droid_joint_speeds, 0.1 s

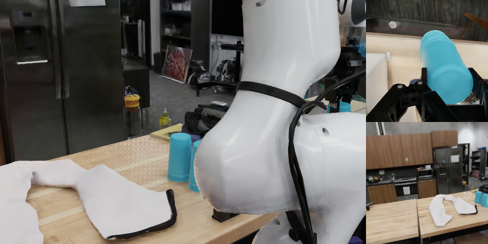R joints -32 18 -41 -106 14 118 -78, 574 221 184, -1 -1 -100, -100 1 1, 55. Camera -419 -231 488, 66 68 -31, 72 -69 0

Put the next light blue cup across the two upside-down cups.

[0.02, -0.18, -0.04, 0.22, -0.15, -0.33, 0.09, 0.82]
